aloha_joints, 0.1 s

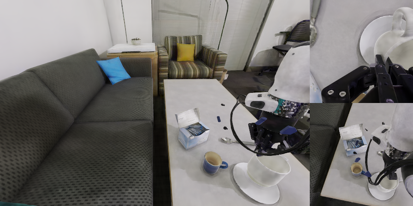R joints -16 63 16 -111 -55 162 -44, 486 68 126, -8 -1 -100, -100 3 8, 7. Camera 282 464 511, 83 -13 -55, -17 -99 -2
[-0.283, 1.098, 0.285, -1.940, -0.955, 2.826, -0.768, 0.08]

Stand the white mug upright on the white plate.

[-0.262, 1.186, 0.270, -1.855, -0.961, 2.837, -0.771, 0.00]
